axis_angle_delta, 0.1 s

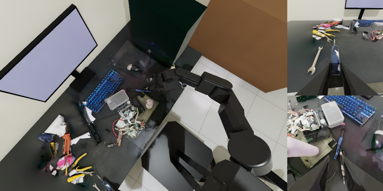R 512 -268 114, 38 51 -77, 77 -63 -4, 35. L 286 410 42, 94 -2 -34, -2 -100 1, 26. Camera 381 -26 961, 15 -19 -97, -78 -63 0

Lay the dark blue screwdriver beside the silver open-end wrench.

right position: -0.6 -3.6 -3.6; rotation: -0.91 0.19 0.36 4.2; gripper: 3.5
left position: -0.4 0.8 -2.1; rotation: 0.69 0.59 0.43 1.1; gripper: 0.0
